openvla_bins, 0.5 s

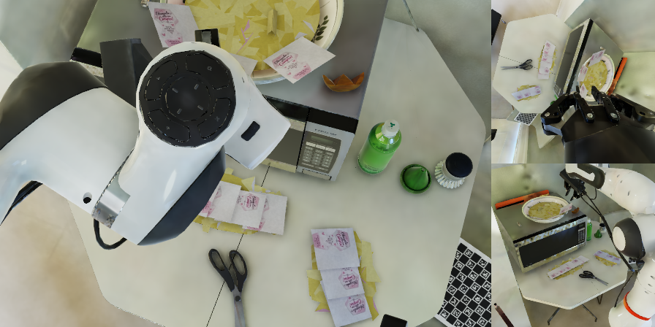R -40 -100 735, 0 -16 99, -8 -98 -16, 36. Camera 1218, -2 -34 -94

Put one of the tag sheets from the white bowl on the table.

140 107 143 141 140 165 104
